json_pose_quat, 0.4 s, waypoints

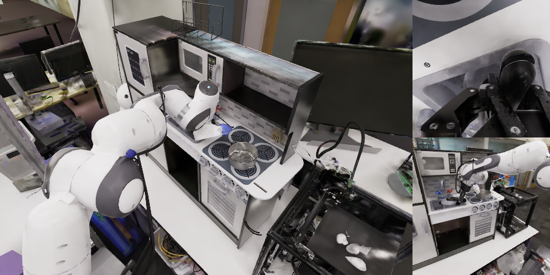R 738 193 531, 23 33 -92, -81 59 1, 31. Camera 109 -306 1237, 60 43 -68, 58 -81 0
{"arm": {"position": [0.738, 0.193, 0.531], "rotation": [0.178, -0.444, 0.873, 0.097], "gripper": 0.031}}

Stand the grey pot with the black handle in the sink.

{"arm": {"position": [0.748, 0.198, 0.522], "rotation": [0.190, -0.449, 0.868, 0.099], "gripper": 0.000}}
